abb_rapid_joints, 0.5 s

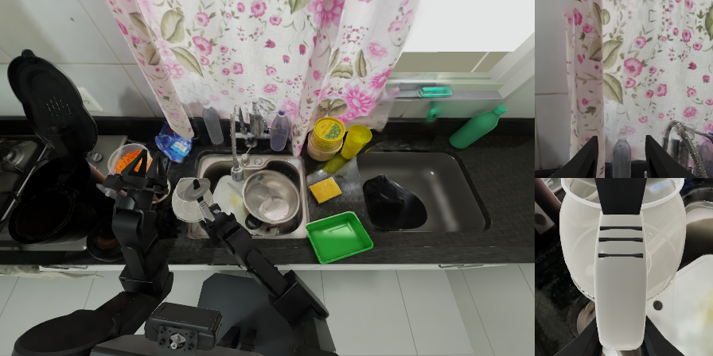R joints -15 5 49 -110 -26 -8 53, 456 126 103, 46 75 -47, 76 -61 -22, 26. L joints 17 -10 0 137 7 7 -48, 521 224 387, 96 -1 27, -1 -100 0, 34. Torso joints 19. Base. Camera 272 -103 832, 45 6 -89, 14 -99 0
T_ROB_R: MoveAbsJ [-14.7,5.1,49.2,-109.7,-26.1,-8.3,52.6], vmax, fine, tool0;
T_ROB_R: g_MoveTo 25.7;
T_ROB_L: MoveAbsJ [17.2,-9.5,-0.4,137.0,6.7,6.8,-48.0], vmax, fine, tool0;
T_ROB_L: g_MoveTo 33.9;
Set_torso [19.1];
Set_base [0.0,0.0,0.0];

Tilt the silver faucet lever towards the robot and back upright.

T_ROB_R: MoveAbsJ [-20.4,7.0,52.7,-106.2,-30.1,2.0,51.4], vmax, fine, tool0;
T_ROB_R: g_MoveTo 0.0;
T_ROB_L: MoveAbsJ [16.8,-10.5,1.4,142.0,7.6,7.4,-47.6], vmax, fine, tool0;
T_ROB_L: g_MoveTo 35.1;
